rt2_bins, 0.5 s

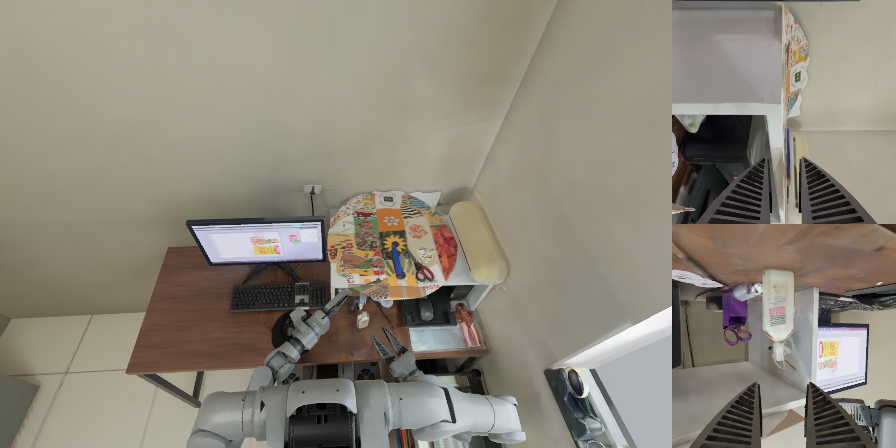R 329 -210 152, 86 50 -2, -50 86 0, 46. L 441 -77 267, 71 -70 -1, 0 -1 100, 29. Camera -126 -26 1398, 63 -3 -77, -5 -100 -1

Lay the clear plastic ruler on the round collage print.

0 128 128 128 128 128 128 154 106 150 138 128 128 128 191
